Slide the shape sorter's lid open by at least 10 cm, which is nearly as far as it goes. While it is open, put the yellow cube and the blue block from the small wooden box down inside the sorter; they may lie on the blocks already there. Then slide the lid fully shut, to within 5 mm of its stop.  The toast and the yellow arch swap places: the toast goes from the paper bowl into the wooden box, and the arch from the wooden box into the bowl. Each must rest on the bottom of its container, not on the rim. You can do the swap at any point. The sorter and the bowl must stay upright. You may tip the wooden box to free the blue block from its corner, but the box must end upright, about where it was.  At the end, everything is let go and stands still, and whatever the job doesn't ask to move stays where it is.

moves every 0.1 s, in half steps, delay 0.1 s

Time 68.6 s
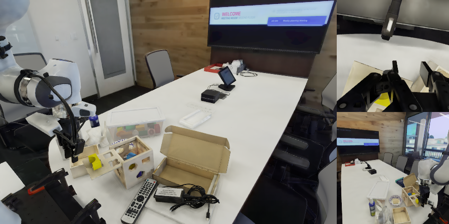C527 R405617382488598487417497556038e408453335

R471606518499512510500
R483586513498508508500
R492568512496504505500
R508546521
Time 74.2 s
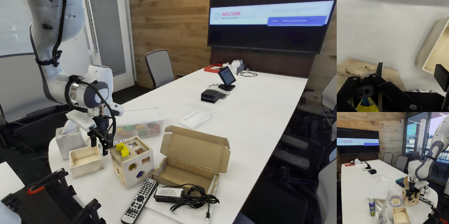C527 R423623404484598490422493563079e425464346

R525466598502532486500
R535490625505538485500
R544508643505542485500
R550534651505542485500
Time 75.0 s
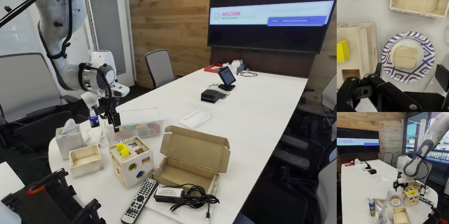C527 R431618437498600501446498584080e421470357

R531660567497510497500
R523652545499506497500
R519638531
R515608519
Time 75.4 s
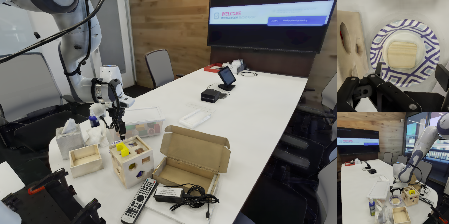C527 R434636445498600499450500587080e424483369

R511582510
R510554509
R510534509
R510524509
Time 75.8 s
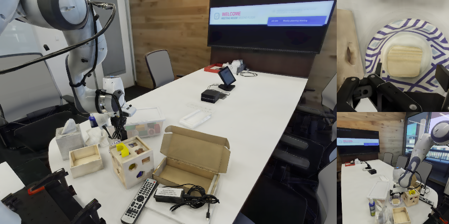C527 R434645445498600499451500587080e425491374

R510522509
R510522507
R509524505
R507522504
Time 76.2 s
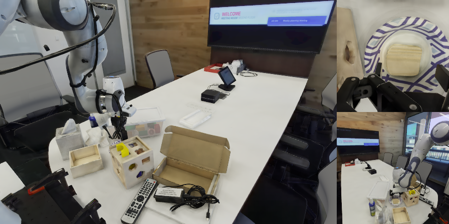C527 R435646445499600499451500587080e425492374

R504518506
R503512505
R501504504
hold
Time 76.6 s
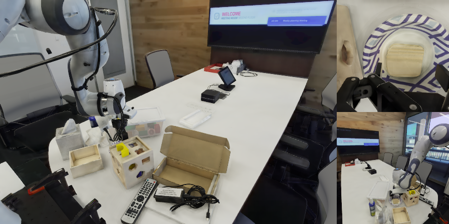C527 R435649446500600500451500587080e426494375

R500496500
R501496498
R499496496
R499496496
R499496496
R499496496
R499496496
R499496496
R499496496
R499496496
R499496496
R499496496
R499496496
hold
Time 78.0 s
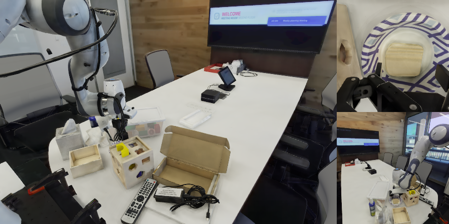C527 R436649446500600500451500587080e426494375

hold
hold
hold
hold
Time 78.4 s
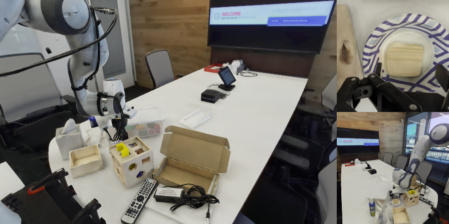C527 R435648446500600500451500587080e426494375

hold
R503526505500506500500
R505548510500514500500
R503566511500512500500
R501576515502508501500
R497576516
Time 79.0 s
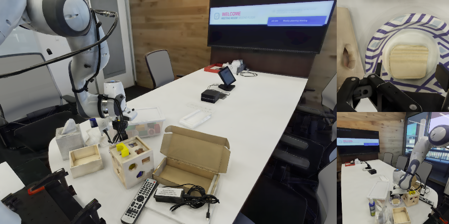C527 R436652445500600499455501589080e426496376

R498568514
R500550515
R501534517
R503524518
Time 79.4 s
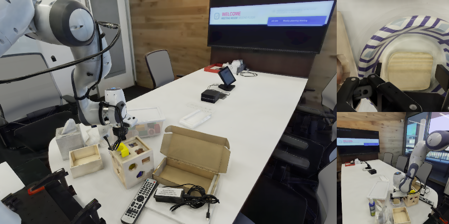C527 R435659444500600499456501590080e426501378

R503518518
R500516515
R499512510
R498508506
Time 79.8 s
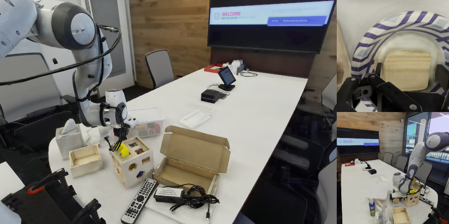C527 R436660446500600500456500590080e426503379

R499506502
R498506499
R499506497
R499506497
R499506497499502502460
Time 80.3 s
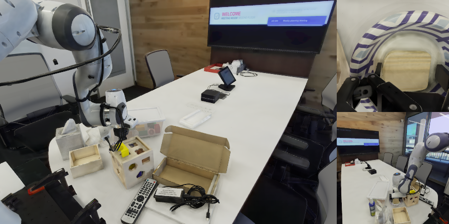C527 R436661446500600500456500590080e426504380

R499506497499502502460
R499508497499502502460
R499506497499500502460
R499504497499500502460
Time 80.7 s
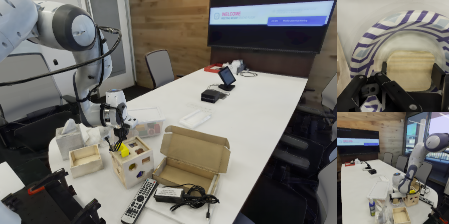C527 R436661447500600500456500590066e426504380

R499504497499500502460
R496490492499500502460
R495474488
R494452487
R494428487
R478396478499492502490
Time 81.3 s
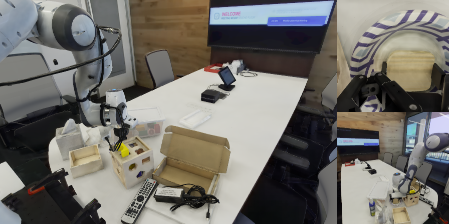C527 R436660447501600501456500590066e425503379

R462372467497484501490
R430376444497466503490
R407388424493450502490
R386412404494432500490
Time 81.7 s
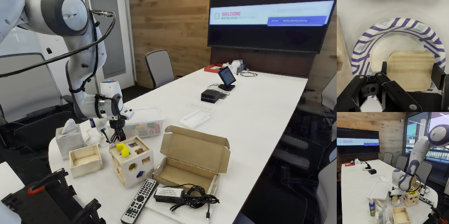C527 R431648448500600503450498586066e423493376

R372432394494420500490
R371444391496416499490
R370448395496416499490
R388452405499426497490
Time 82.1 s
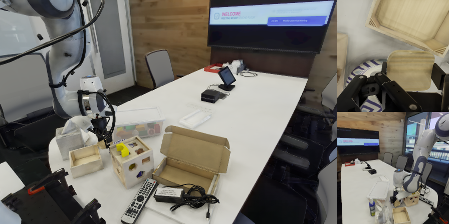C527 R412642437499600501423499564066e418484372

R402454418499438497490
R432474436501452498490
R455492452501462498490
R480506464501472498490
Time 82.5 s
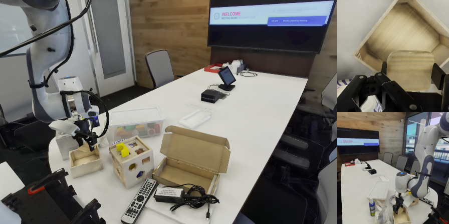C527 R396640428499600500409499541066e412479372

R497512472501480498490
R502508480501486498490
R503502484500488500490
R502496488500490500490
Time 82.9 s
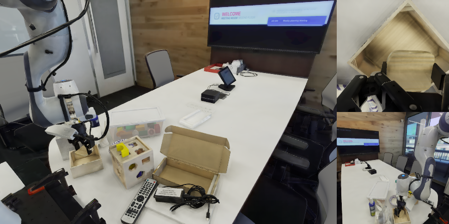C527 R394643425500600499406500535066e409480373

R502490492502492501490
R504490495502492501490
R504490493502492501490
R502490492500492500490
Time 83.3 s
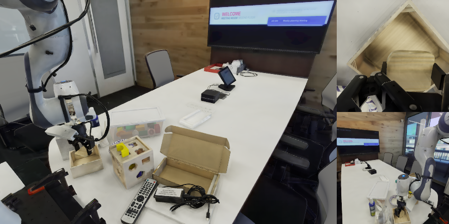C527 R394643425500600500406500534066e409481373

R502490492
R502490492
R502490492e494488492
R502490494e494490494
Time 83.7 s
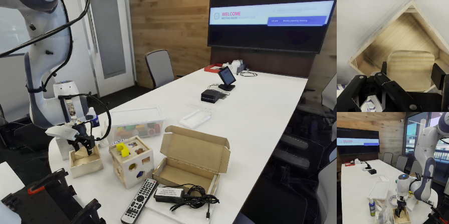C527 R394643424500600500405500531066e409480373

R501492496
R501494498
R498498499
hold
